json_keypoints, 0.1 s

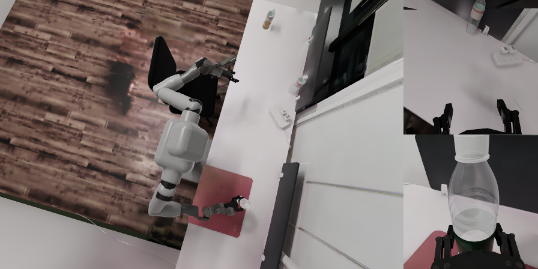R 475 -214 160, 88 45 -16, 46 -89 0, 60. L 185 596 266, 80 27 -54, 50 -80 33, 72. Camera 138 -68 1486, -5 16 -99, 96 29 0
{"right": {"points": [369.2, -268.2, 179.6, 456.3, -178.5, 160.0, 492.8, -249.9, 159.6]}, "left": {"points": [89.3, 563.6, 331.0, 207.5, 559.1, 280.9, 161.9, 632.8, 250.8]}}

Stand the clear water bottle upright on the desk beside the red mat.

{"right": {"points": [355.9, -298.6, 179.3, 456.6, -233.7, 158.1, 472.3, -270.4, 158.1]}, "left": {"points": [35.8, 588.6, 338.1, 153.6, 595.2, 287.0, 100.8, 664.5, 257.2]}}
